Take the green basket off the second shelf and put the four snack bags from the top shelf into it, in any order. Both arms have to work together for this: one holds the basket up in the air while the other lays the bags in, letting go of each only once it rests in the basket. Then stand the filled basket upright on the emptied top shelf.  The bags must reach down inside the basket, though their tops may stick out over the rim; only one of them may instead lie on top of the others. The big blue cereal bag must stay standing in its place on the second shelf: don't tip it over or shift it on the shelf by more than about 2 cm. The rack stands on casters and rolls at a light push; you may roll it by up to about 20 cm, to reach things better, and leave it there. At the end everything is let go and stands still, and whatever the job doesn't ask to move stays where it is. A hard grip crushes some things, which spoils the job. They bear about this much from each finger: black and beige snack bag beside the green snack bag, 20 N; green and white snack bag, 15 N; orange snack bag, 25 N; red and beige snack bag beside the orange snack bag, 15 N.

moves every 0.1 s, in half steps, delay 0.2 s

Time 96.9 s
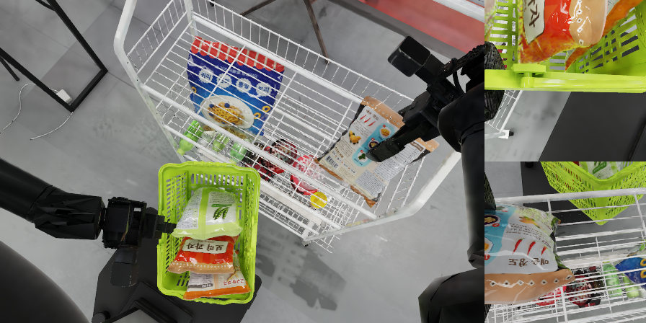C573 R567660303466594490558529576069e552573237 L450723265523597503404522515007e365618289

R485510476491500505489
R490508485493500504489
R496510488496500502489
R498508492498500501494
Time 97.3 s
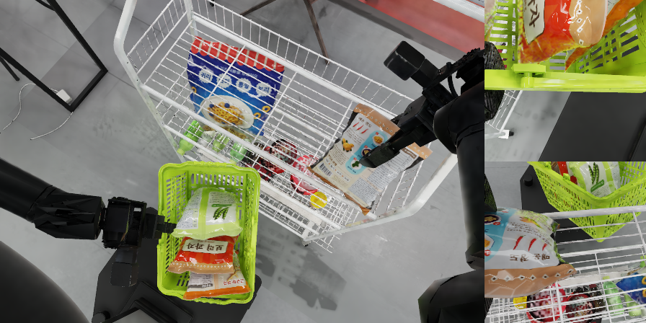C573 R564660300462591485556535575065e552573237 L450723265523597503404522515007e365618289

R496508493498500501494
R498502492498500501494
R498498492498500501504
R497486490503500496500
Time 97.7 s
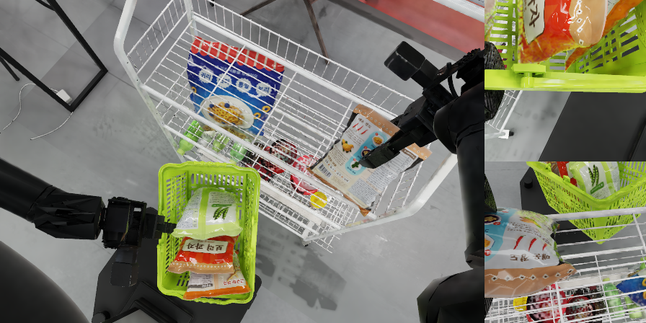C573 R564660300462591485556535575065e553572236 L450723265523597503404522515007e365618289

R496474493506500495500e528468463
R495456496511498492500e536458447
R498448492514498488500
R495450491516498487500
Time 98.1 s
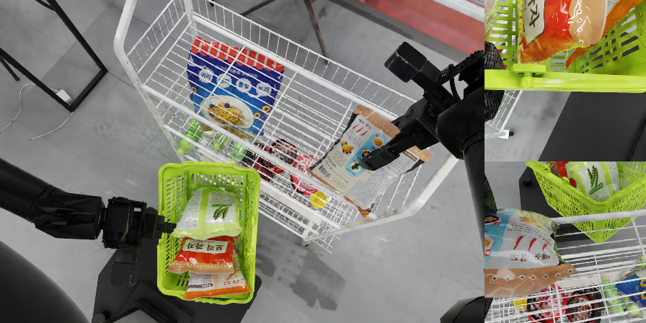C573 R563654298466594490558529576065e557568228 L450723265523597503404522515007e365618289

R493454495515498490500
R493466499510498493500
R497476499507500496500
R497488499
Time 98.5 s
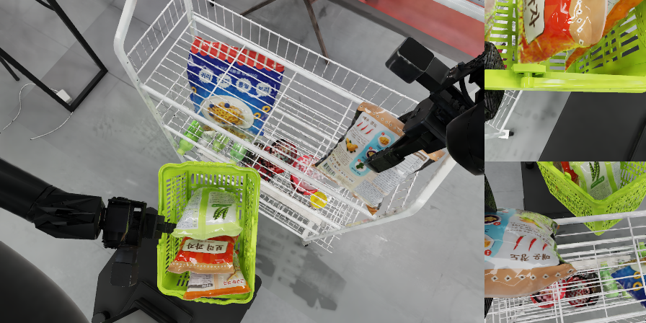C573 R562647297472596498559519578065e561564220 L450723265523597503404522515007e365618289

R502494499
hold
hold
R495496498505498497500
